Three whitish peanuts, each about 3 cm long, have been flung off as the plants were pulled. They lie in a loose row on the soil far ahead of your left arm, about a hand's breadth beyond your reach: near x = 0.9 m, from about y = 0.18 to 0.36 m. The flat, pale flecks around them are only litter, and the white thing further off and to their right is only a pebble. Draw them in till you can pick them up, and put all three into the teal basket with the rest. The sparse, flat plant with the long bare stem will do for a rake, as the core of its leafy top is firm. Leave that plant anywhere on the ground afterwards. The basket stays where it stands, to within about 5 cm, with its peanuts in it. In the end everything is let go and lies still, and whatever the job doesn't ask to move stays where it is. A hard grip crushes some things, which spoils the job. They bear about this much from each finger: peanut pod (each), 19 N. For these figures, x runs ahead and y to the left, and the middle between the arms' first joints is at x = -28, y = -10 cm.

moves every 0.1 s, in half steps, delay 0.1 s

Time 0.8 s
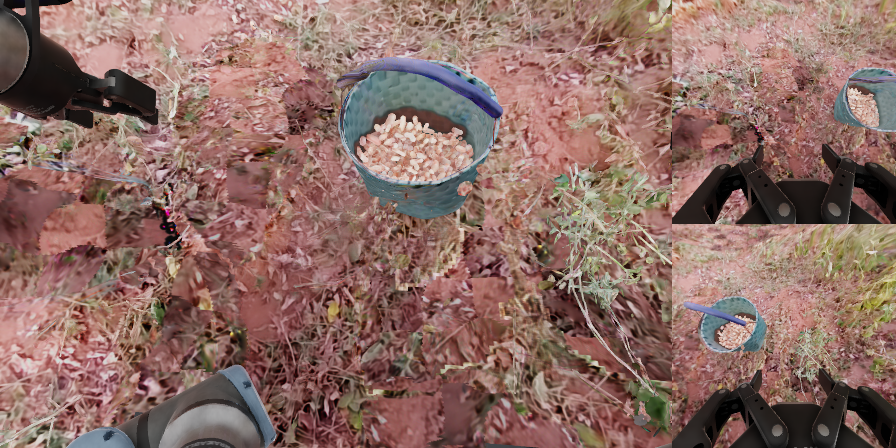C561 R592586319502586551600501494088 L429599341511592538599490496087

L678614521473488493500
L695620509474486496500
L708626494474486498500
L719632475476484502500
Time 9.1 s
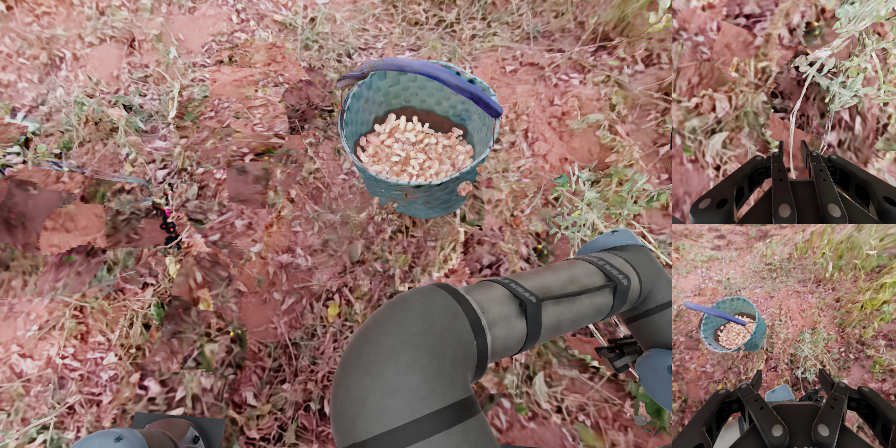C561 R592586319502586551600501494088 L616695285492599515589500545029

L496508505
L496508505
L499506504500500500470
L499504504500500500470
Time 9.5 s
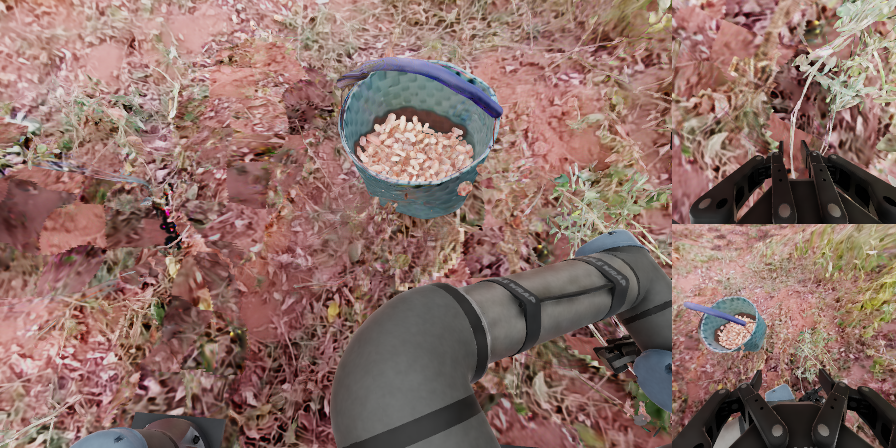C561 R592586319502586551600501494088 L616696285492599515589500545029

L499502504500500500470
L499502504
L499500504500500500485
L499500502500500500495
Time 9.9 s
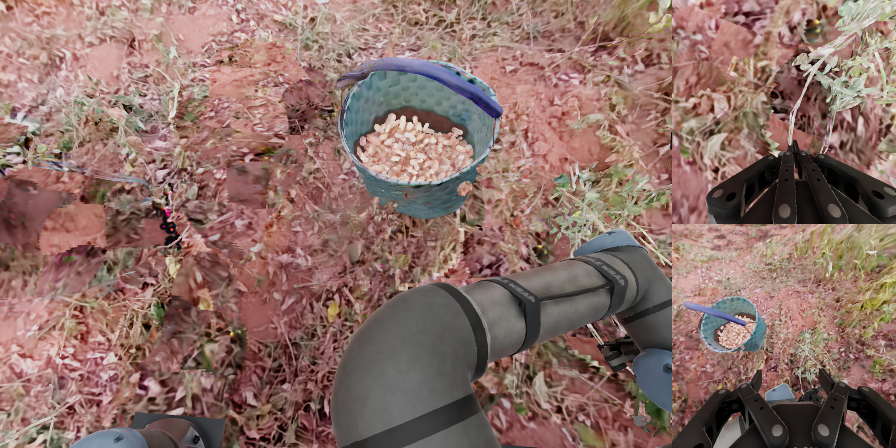C561 R592586319502586551600501494088 L616696285492599515589500545004

L499500502500500500495
L499500502500500500495
hold
hold
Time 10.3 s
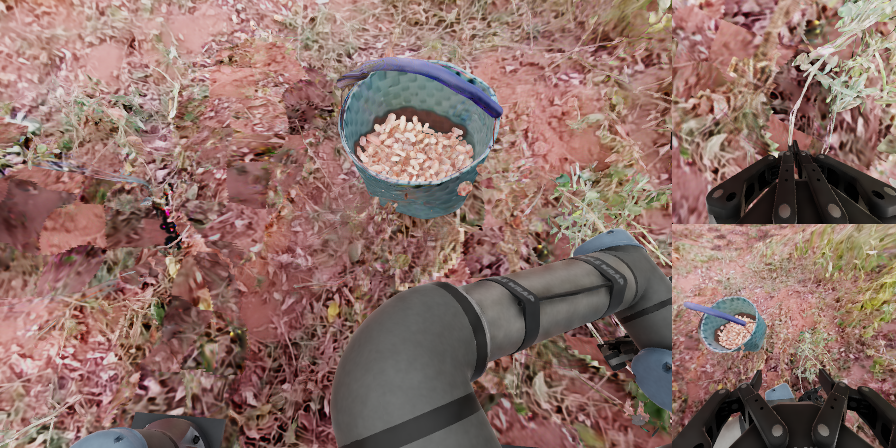C561 R592586319502586551600501494088 L615696286492599515589501545004

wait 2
L501494498
L501488498
L501488498
L501488498
L503488500
L503490500
L503492500
L503494500
